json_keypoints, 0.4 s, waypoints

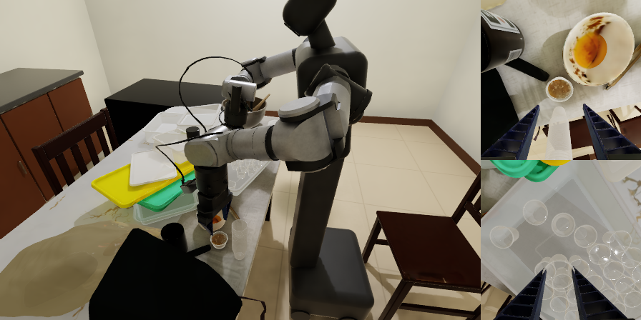R 315 31 98, 15 9 -98, 48 -88 0, 40. L 298 398 85, 0 0 -100, -41 -91 0, 69. Camera 151 946 707, 12 -82 -56, -99 -14 0
{"right": {"points": [297.5, 21.0, 216.6, 301.2, 57.6, 98.5, 329.7, 5.1, 98.2]}, "left": {"points": [298.2, 397.9, 205.4, 280.0, 357.0, 85.5, 316.6, 438.1, 85.4]}}

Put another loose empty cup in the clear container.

{"right": {"points": [298.1, 21.3, 217.2, 302.8, 56.7, 99.0, 330.4, 6.1, 99.0]}, "left": {"points": [297.2, 403.1, 202.9, 278.6, 362.1, 83.1, 315.2, 443.3, 82.7]}}
